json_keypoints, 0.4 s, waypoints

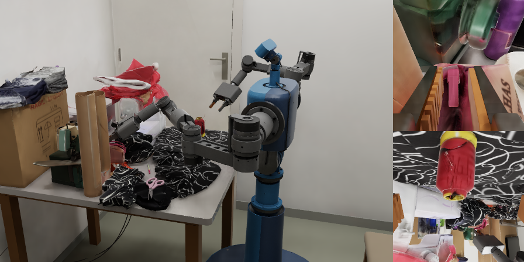R 393 -423 142, 39 66 -64, -86 52 0, 68. L 654 213 148, 72 42 -55, 50 -87 -1, 14. Camera -337 1655 812, 35 -87 -34, -93 -38 0
{"right": {"points": [345.5, -502.1, 219.7, 430.3, -446.1, 142.2, 354.9, -400.7, 142.6]}, "left": {"points": [567.6, 163.6, 214.3, 662.6, 198.6, 147.6, 645.6, 228.3, 147.9]}}

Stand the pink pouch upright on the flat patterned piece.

{"right": {"points": [337.6, -513.2, 240.8, 423.8, -457.6, 164.6, 348.9, -411.5, 164.2]}, "left": {"points": [569.4, 164.3, 210.2, 660.9, 205.6, 143.7, 651.0, 222.9, 143.8]}}
